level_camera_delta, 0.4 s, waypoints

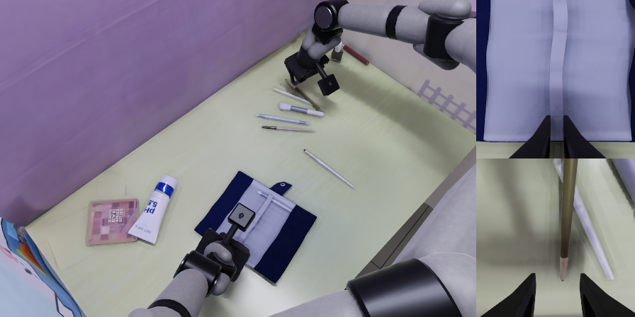R 171 845 756, -9 98 17, -82 3 -57, 34. L -8 865 279, 28 86 42, 83 0 -56, 10. Camera 889, 0 86 51, 100 0 0

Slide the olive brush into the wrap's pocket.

R499503497498500501502 L500500500500500500490
